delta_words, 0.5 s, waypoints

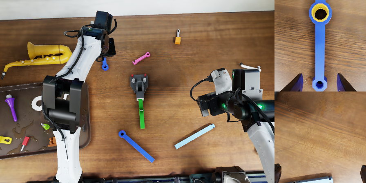R 249 717 254, -16 88 45, 95 1 31, 92. L -142 811 486, -9 93 35, 98 2 20, 39. Camera 890, 0 93 36, 100 0 0

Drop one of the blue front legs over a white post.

R right 0 tipaway 0 open 1 L left 8 down 12 away 8 tipnear 2 cw 1 open 1
